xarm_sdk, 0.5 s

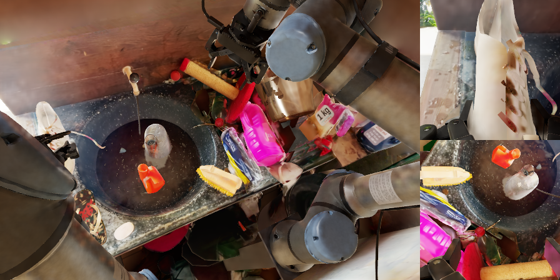R 439 -184 337, 3 15 -99, 81 58 11, 88. L 547 266 45, 75 -9 -65, -5 -100 8, 62. Camera 101 120 794, 36 -36 -86, -42 -89 20
right.set_servo_cartesian([439.2, -184.1, 337.0, 173.6, -6.1, 126.2])
right.set_gripper_position(850)
left.set_servo_cartesian([547.4, 265.6, 44.9, 172.6, -49.1, 2.6])
left.set_gripper_position(597)

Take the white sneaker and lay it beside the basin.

right.set_servo_cartesian([439.4, -184.1, 337.2, 173.6, -6.1, 126.2])
left.set_servo_cartesian([547.8, 265.4, 43.6, 172.5, -49.0, 2.7])
left.set_gripper_position(776)
